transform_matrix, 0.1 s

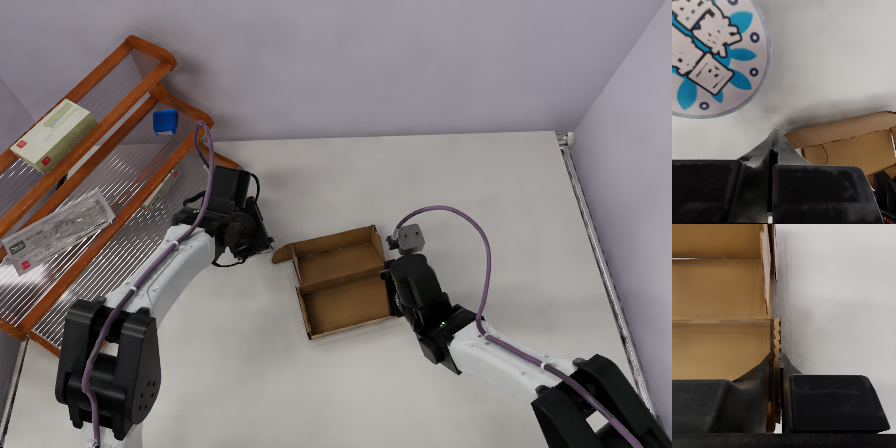R 383 -122 34, 74 16 -65, 22 -98 0, 8. L 474 119 40, 43 -25 -87, 21 -90 37, 0. Camera 58 13 918, 46 -3 -89, -4 -100 1
right matrix: 0.639 0.216 0.738 0.383 0.142 -0.976 0.163 -0.122 0.756 0.000 -0.655 0.034; gripper: 0.008
left matrix: 0.877 0.211 0.432 0.474 0.342 -0.905 -0.253 0.119 0.338 0.370 -0.866 0.040; gripper: 0.000

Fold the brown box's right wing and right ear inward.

right matrix: 0.638 0.218 0.739 0.383 0.141 -0.976 0.165 -0.122 0.757 -0.001 -0.653 0.034; gripper: 0.004
left matrix: 0.879 0.203 0.430 0.476 0.347 -0.893 -0.287 0.116 0.326 0.402 -0.856 0.027
